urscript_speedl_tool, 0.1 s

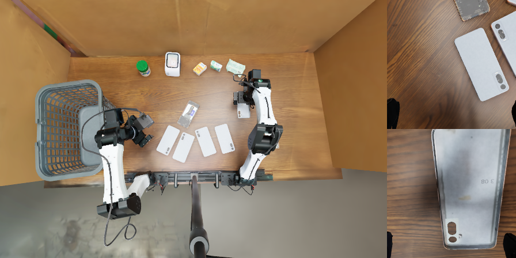R 280 941 297, -2 100 1, 100 2 -3, 94. L -237 807 117, 33 91 26, 64 -1 -77, 95. Camera 1019, 0 99 15, 100 0 0

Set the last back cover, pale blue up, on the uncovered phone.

speedl(in_tool([-0.001, 0.023, 0.018, -0.01, -0.02, -0.02]), a=5) # right
rq_move(0) # right
speedl(in_tool([0.000, 0.000, 0.000, 0.00, 0.00, 0.00]), a=5) # left
rq_move(0) # left
